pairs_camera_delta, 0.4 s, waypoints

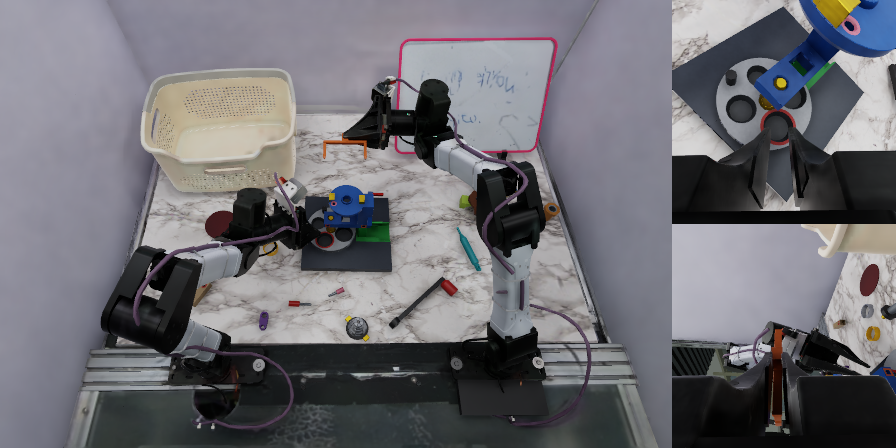R 28 -195 893, -100 -2 1, 0 40 92, 10. L -54 12 970, 77 -24 60, 63 44 -64, 20. Camera 940, 1 -49 -87

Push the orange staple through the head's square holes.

R: position x=+5 y=+76 z=+142 rotation rx=-5.4 ry=-0.5 rz=-0.7 grip=-10 | L: grip=-1
